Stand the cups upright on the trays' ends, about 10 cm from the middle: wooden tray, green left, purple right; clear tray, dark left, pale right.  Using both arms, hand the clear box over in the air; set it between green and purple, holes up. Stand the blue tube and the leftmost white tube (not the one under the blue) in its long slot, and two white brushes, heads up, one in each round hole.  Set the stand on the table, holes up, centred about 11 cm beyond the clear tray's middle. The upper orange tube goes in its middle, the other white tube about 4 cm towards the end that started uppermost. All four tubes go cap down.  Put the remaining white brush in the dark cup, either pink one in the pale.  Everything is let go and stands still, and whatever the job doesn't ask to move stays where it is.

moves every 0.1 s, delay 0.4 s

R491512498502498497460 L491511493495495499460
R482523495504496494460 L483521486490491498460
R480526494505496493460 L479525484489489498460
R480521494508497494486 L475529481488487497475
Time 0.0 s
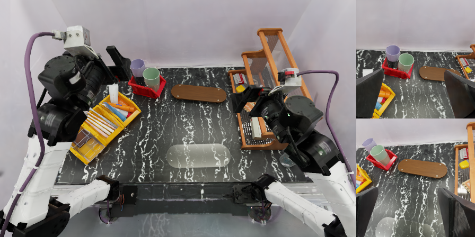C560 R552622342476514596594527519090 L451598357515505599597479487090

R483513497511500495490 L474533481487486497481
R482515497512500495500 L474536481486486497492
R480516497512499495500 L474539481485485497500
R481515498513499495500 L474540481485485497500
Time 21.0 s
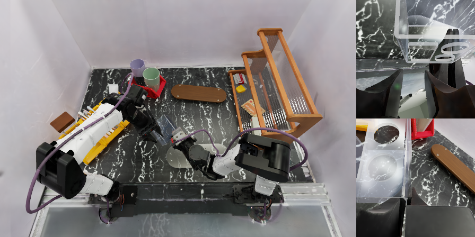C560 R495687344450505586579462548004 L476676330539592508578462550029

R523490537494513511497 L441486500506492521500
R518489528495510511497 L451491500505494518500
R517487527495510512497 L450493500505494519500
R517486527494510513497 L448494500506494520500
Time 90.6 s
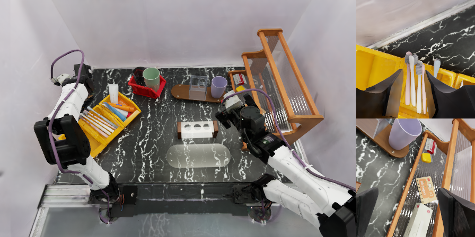C560 R556664357483529594582451530090 L382678368429568518536514592028

R488491479505480527500
R487492484505483521500
R486490485505483519500
R487488486506484517500
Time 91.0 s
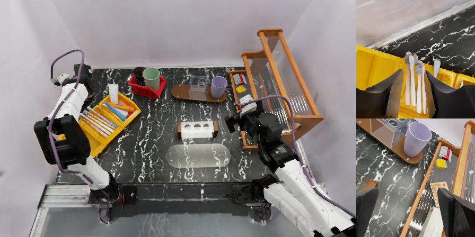C560 R557663352466521592587470539090 L382678368429568518536514592028

R490490487506486516500
R493491490506490512500
R492490490506490511500
R494490490506490511500
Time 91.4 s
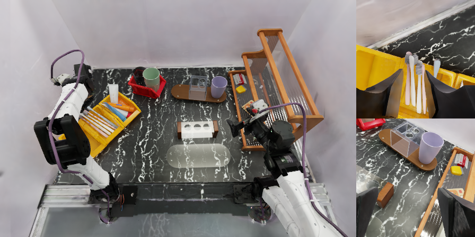C560 R556661347452511587586487549090 L382678368429568518536514592028

R498492491506492510500
R498492491506492509500
R496492491506492509500
R496492492505493506500
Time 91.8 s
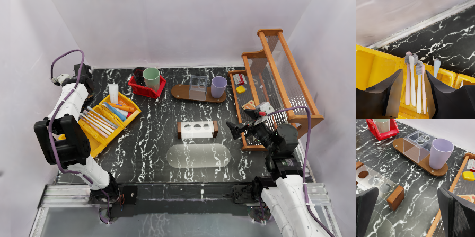C560 R555660344445504584583495555090 L382678368429568518536514592028

R497494494505495504500
R498495496505497502500
R500496497505498502500
R501498498504499501500
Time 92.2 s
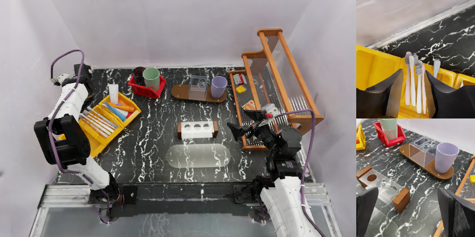C560 R555659343442499581581500558090 L382678368429568518536514592028

R501499498504499501500
R502500499504499501500
R502500499504499501500
R502500499503499501500
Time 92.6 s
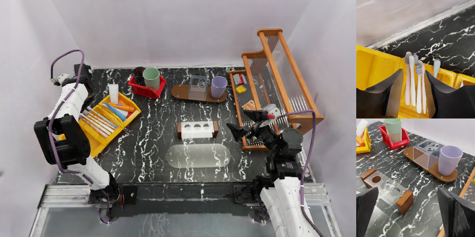C560 R554658342440498580580501560090 L382678368429568518536514592028

R502500499503500501500
R502500499
R502500499503500500500
R503500500503500500500
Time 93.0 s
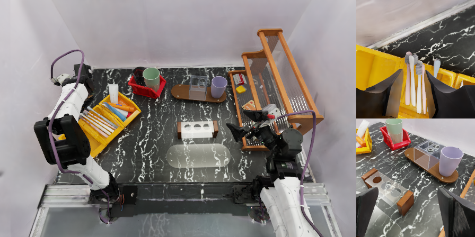C560 R554657342439497579579501561090 L382678368429568518536514592028

R503500500503500500500
R502500500503500500500
R502500499
R502500499503500500500
R502500500503500500500
R503500500503500500500
R503500500503500500500
R502500499503500500500
R502500499503500500500
R503500500
R502500500
R502500499503500500500
R503500499503500500500 L495506503497498502500
R503500500503500500500 L489511505494496504500
R502500500503500500500 L484516506495495505500
R502500499503500500500 L481517504496496504500
R503500500503500500500 L481511500499497503500
R502500500503500500500 L481506501501498503500
R502500499 L487505500
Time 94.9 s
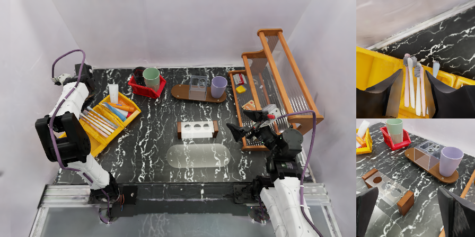C560 R554657342439497579579501561090 L380682370427567514535519592028

R503500499503500500500 L493506499
R503500500503500500500 L496506498497500501500
R502500499503500500500 L497506497497500501500
R502500499503500500500 L497506496497500501500
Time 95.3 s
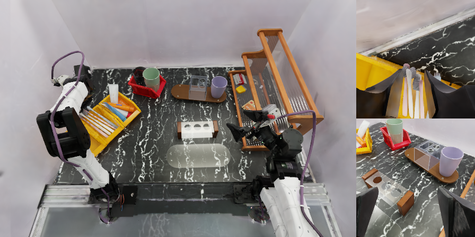C560 R554657342439497579579501561090 L376683370426566513532517593028

R502500500503500500500 L497504496497500501500
R503500500 L497503496497500501472
R503500500503500500500 L497503496498500501472
R502500500503500500500 L497503496498500501483
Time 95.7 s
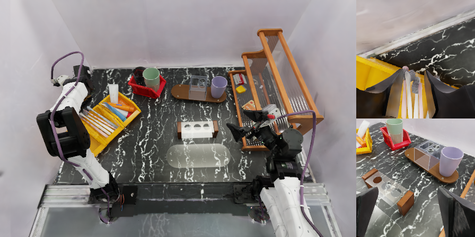C560 R554657342439497579579501561090 L376684371426566513532517593028

R502500499503500500500 L497504496
R502500499 L497504497
R503500500503500500500 L497504496
R503500500 L500493496
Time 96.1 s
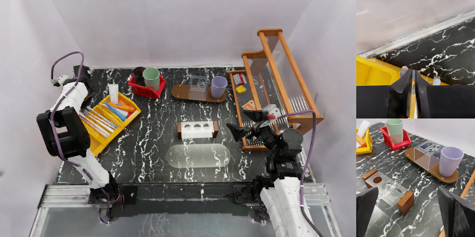C560 R554657342439497579579501561090 L376684371426566513532517593000

R502500500 L502483496
R502500499503500500500 L503472496
R503500500503500500500 L503464497
R503500500503500500500 L502464495
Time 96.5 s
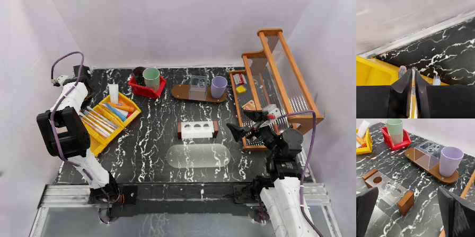C560 R554657342439497579579501561090 L376684371426566513532517593000

R502500500503500500500 L503469492497500501500
R502500499503500500500 L503476491496500501500
R502500500503500500500 L503481491497500501500
R502500500503500500500 L503487493
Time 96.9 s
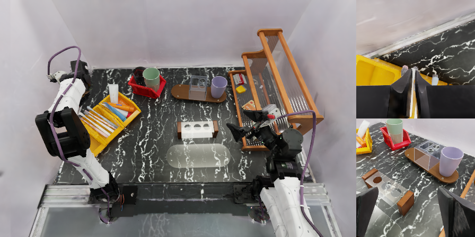C560 R554657342439497579579501561090 L376676372426566513532517593000

R503500500503500500500 L503492494
R503500500503500500500 L503493495
R502500499503500500500 L502493497
R502500499503500500500 L502493498
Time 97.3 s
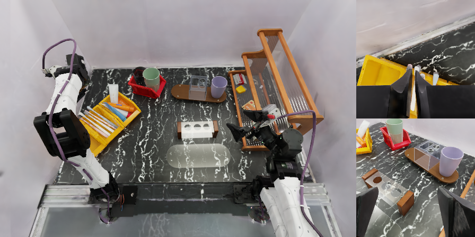C560 R554657342439497579579501561090 L376670370426566512532519593000

R503500500503500500500 L502493498
R502500500 L502493498
R502500500503500500500 L502493498
R502500499503500500500 L502493498
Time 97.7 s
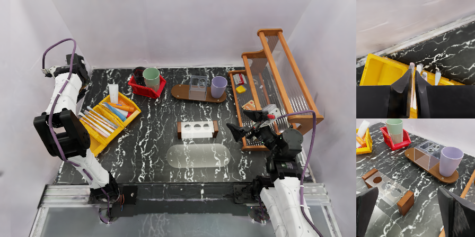C560 R554657342439497579579501561090 L376670370426566511532519593000

R503500500503500500500 L502493498
R503500500503500500500 L502493498
R502500499503500500500 L502493498
R502500499 L501493498
R503500500503500500500 L500494499
R502500500503500500500 L500495499
R502500500503500500500 L500495499
R502500499 L500495499
R503500500503500500500 L500495500
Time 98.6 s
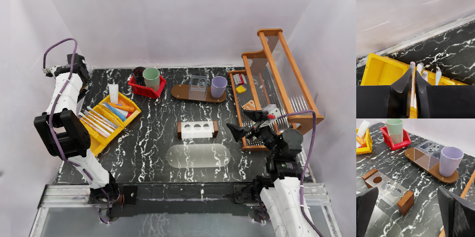C560 R554657342439497579579501561090 L377670370426566511532521592000

R503500500503500500500 L500495500
R502500500503500500500 L500496500
R502500499503500500500 L500497499
R502500500503500500500 L500497499
R503500500503500500500 L500497499
R503500500503500500500 L500497499
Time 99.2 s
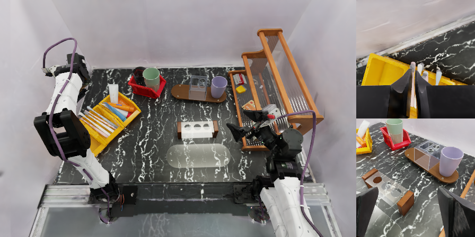C560 R554657342439497579579501561090 L377669370425566511532521593000

R502500499503500500500 L500497499
R502500499503500500500 L509493489508501500516
R502500500503500500500 L519489479515503499516
R503500500503500500500 L528488471520505498515
R503500500503500500500 L531485474525507497500
R502500499503500500500 L523493491521506496500
R502500499503500500500 L523511503514507489500
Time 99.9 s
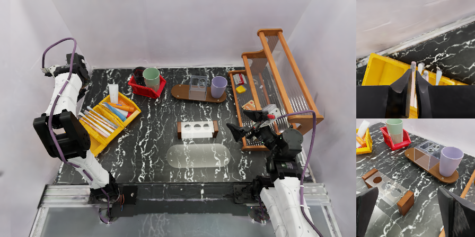C560 R554657342439497579579501561090 L378668366425565513532518593014

R502500500503500500500 L526526513507509483500
R503500500503500500500 L526543520498510478500
R503500500503500500500 L525548522493510475500
R502500499503500500500 L520549527488509475500
